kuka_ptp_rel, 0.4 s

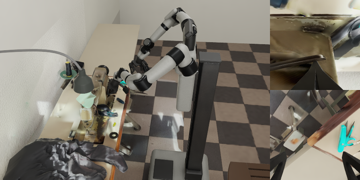R joints -86 71 -111 -104 -30 -3 -37, 343 -324 99, 24 -11 -97, 70 71 9, 89. L joints -58 26 -74 -95 -65 -12 -65, 491 -7 92, 47 4 -88, -7 100 0, 0. Camera 79 1577 1237, 12 -82 -56, -99 -14 0

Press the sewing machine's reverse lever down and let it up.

L: PTP_REL {A1 0.27, A2 -0.34, A3 -0.14, A4 0.34, A5 -0.24, A6 0.21, A7 0.05}
